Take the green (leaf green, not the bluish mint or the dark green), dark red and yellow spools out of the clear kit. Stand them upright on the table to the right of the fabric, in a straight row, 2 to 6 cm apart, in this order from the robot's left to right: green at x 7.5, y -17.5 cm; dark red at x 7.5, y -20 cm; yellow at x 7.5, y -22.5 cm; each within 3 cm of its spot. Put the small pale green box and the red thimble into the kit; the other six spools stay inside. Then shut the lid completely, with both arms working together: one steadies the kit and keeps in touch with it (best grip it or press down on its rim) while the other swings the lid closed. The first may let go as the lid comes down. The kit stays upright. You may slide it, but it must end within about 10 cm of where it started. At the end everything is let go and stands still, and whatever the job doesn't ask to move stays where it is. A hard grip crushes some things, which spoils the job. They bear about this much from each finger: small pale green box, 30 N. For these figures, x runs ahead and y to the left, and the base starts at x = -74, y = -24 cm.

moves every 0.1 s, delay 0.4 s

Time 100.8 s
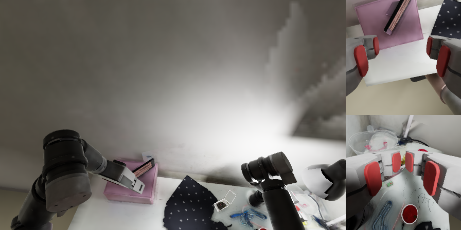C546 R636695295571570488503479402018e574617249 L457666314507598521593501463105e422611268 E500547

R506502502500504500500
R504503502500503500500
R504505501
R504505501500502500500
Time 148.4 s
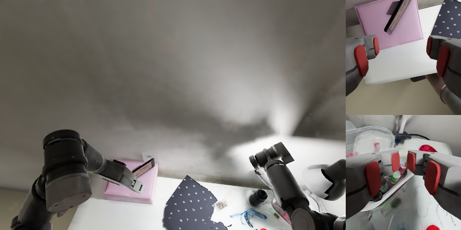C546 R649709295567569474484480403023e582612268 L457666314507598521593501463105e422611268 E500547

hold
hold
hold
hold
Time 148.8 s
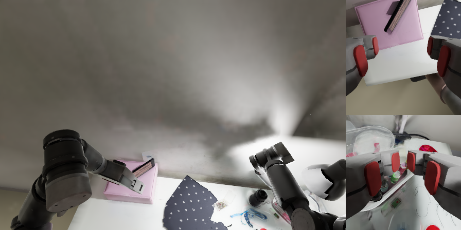C546 R649709295567569474484480403023e582612268 L457666314507598521593501463106e422611268 E500547

hold
hold
hold
hold
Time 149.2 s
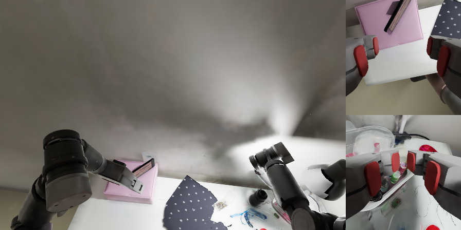C546 R649709295567569474484480403023e582612268 L457666314507598521593501463104e422611268 E500547

hold
hold
hold
hold
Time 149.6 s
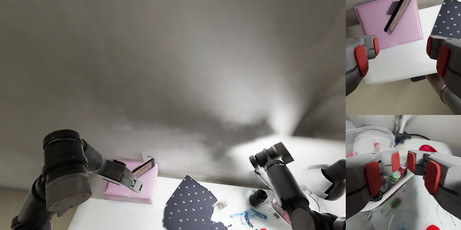C546 R649709295567569474484480403023e582612268 L457666314507598521593501463105e422611268 E500547

hold
hold
hold
R501500500
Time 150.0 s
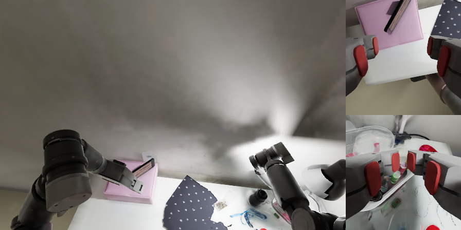C546 R649709295567569474484480403023e582612268 L457666314507598521593501463106e422611268 E500547

hold
R501500500
R500501500
R500500500
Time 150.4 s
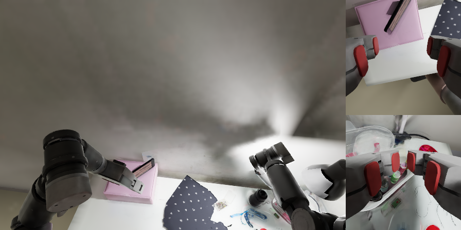C546 R649709295567569474484480403023e582612268 L457666314507598521593501463105e422611268 E500547

hold
hold
hold
hold
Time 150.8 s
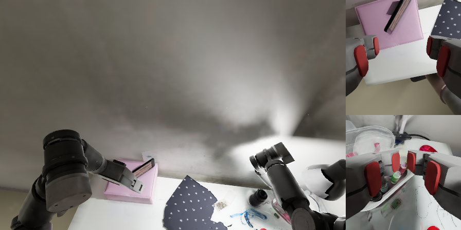C546 R649709295568569474484480403023e583612268 L457666314507598521593501463105e422611268 E500547

hold
hold
hold
hold
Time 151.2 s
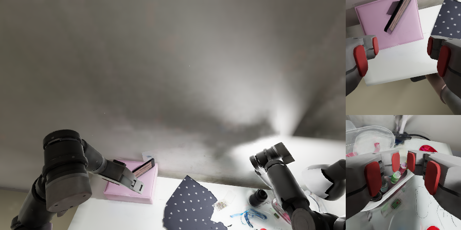C546 R649709295568569474484480403023e583612268 L457666314507598521593501463106e422611268 E500547

hold
hold
hold
hold
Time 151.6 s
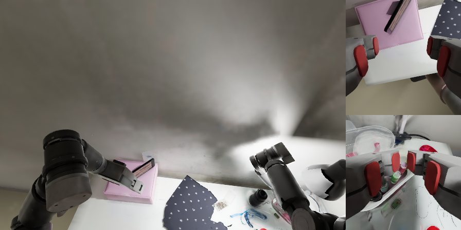C546 R649709295568569474484480403023e583612268 L457666314507598521593501463104e422611268 E500547

hold
hold
hold
hold
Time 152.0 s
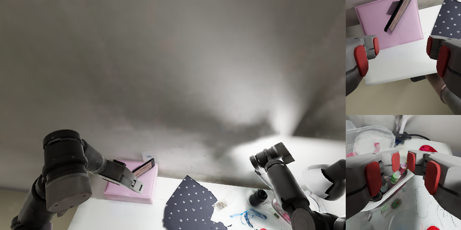C546 R649709295568569474484480403023e583612268 L457666314507598521593501463105e422611268 E500547

hold
R500500499500499500493
R500500500500499500493
hold
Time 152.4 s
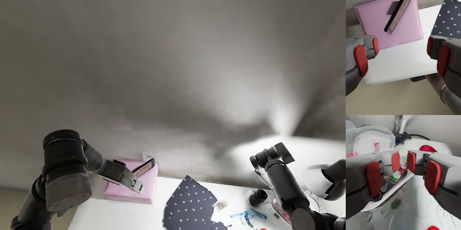C546 R649709295567569474484480403023e583612268 L457666314507598521593501463106e422611268 E500547

hold
hold
hold
hold
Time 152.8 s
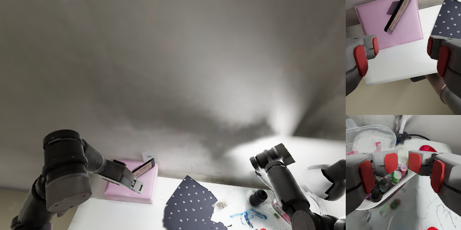C546 R649710295568569474484479403015e583613267 L457666314507598521593501463105e422611268 E500547

hold
hold
hold
hold
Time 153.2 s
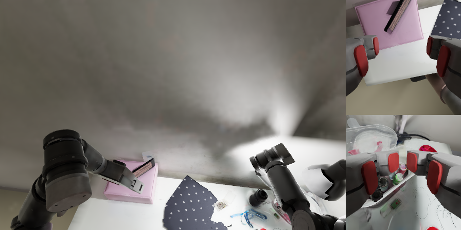C546 R649710295568569474484479403016e583613267 L457666314507598521593501463104e422611268 E500547

hold
hold
hold
hold
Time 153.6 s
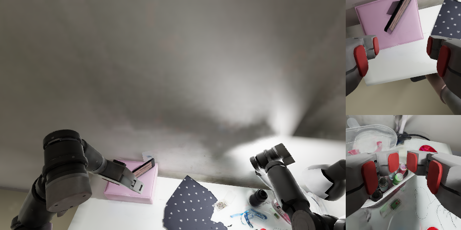C546 R649710294568569474484479403016e583613267 L457666314507598521593501463105e422611268 E500547

hold
hold
hold
hold
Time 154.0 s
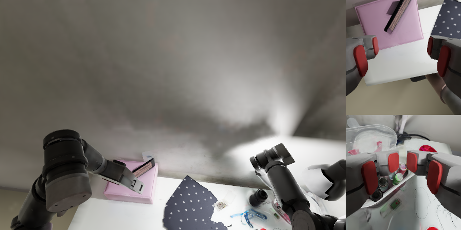C546 R649710294568569474484479403016e583613267 L457666314507598521593501463105e422611268 E500547

hold
hold
hold
hold
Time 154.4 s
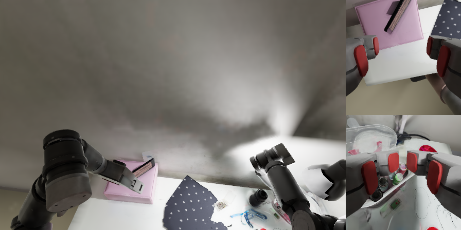C546 R649710294568569474484479403016e583613267 L457666314507598521593501463104e422611268 E500547

hold
hold
hold
hold
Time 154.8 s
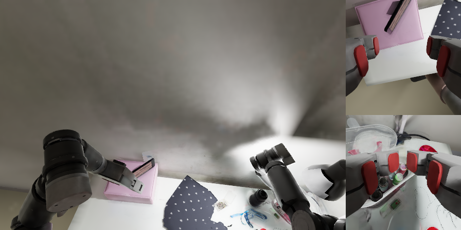C546 R649710294568569474484479403016e583613267 L457666314507598521593501463105e422611268 E500547

hold
hold
hold
hold
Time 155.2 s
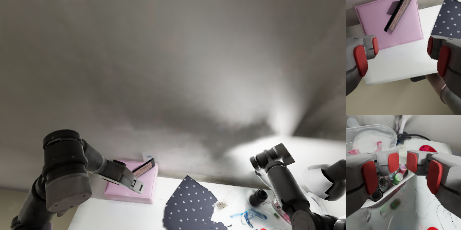C546 R649710294568569474484479403016e583613267 L457666314507598521593501463105e422611268 E500547

hold
hold
hold
hold
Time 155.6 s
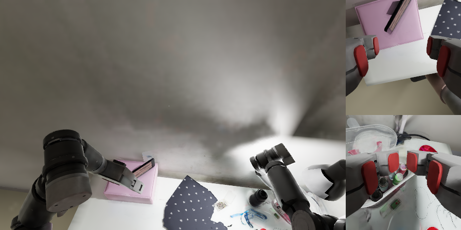C546 R649710294568569474484479403016e583613267 L457666314507598521593501463104e422611268 E500547

hold
hold
hold
hold
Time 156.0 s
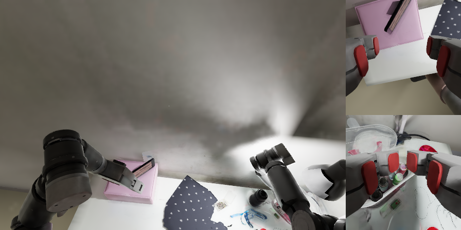C546 R649710294568569474484479403016e583613267 L457666314507598521593501463105e422611268 E500547

hold
hold
hold
hold
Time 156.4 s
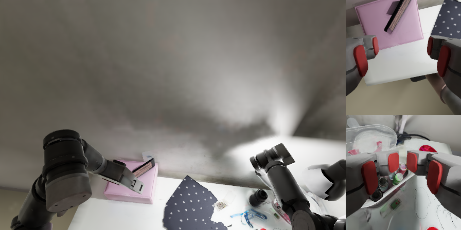C546 R649710294568569474484479403016e583613267 L457666314507598521593501463105e422611268 E500547

hold
hold
hold
hold
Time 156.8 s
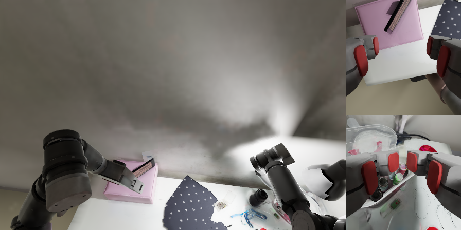C546 R649710294568569474484479403016e583613267 L457666314507598521593501463104e422611268 E500547

hold
hold
hold
hold
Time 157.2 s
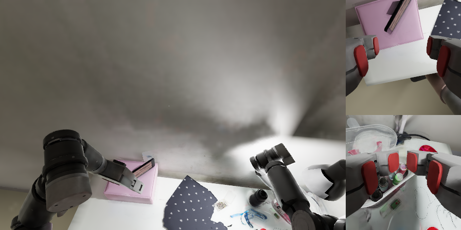C546 R649710294568569474484479403016e583613267 L457666314507598521593501463105e422611268 E500547

hold
hold
hold
hold
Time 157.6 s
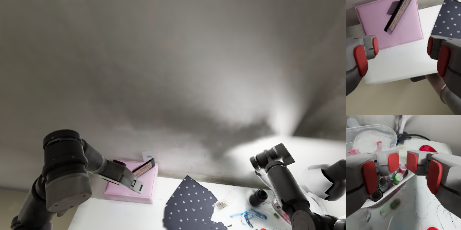C546 R649710294568569474484479403016e583613267 L457666314507598521593501463105e422611268 E500547

hold
hold
hold
hold
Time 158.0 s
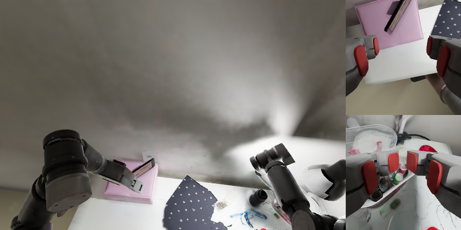C546 R649710294568569474484479403016e583613267 L457666314507598521593501463104e422611268 E500547

hold
hold
hold
hold
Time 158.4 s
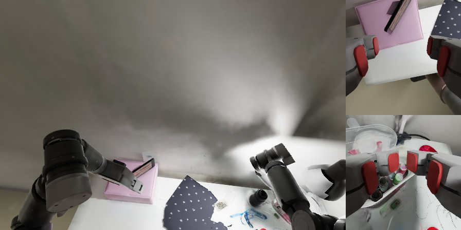C546 R649710294568569474484479403016e583613267 L457666314507598521593501463106e422611268 E500547

hold
hold
hold
hold
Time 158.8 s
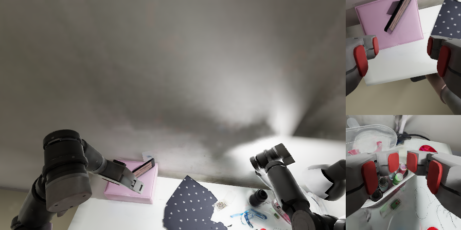C546 R649710294568569474484479403016e583613267 L457666314507598521593501463105e422611268 E500547

hold
hold
hold
hold
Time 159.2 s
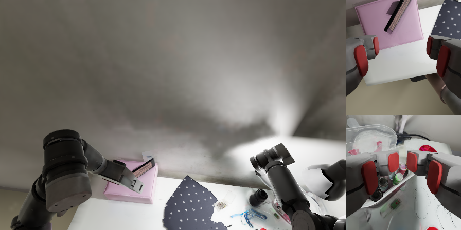C546 R649710294568569474484479403016e583613267 L457666314507598521593501463105e422611268 E500547

hold
hold
hold
hold
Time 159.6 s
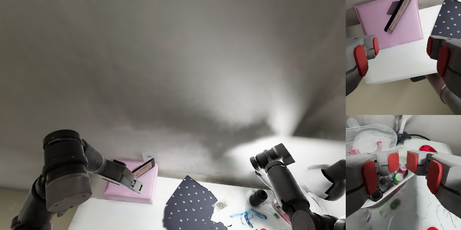C546 R649710294568569474484479403016e583613267 L457666314507598521593501463105e422611268 E500547

hold
hold
hold
hold
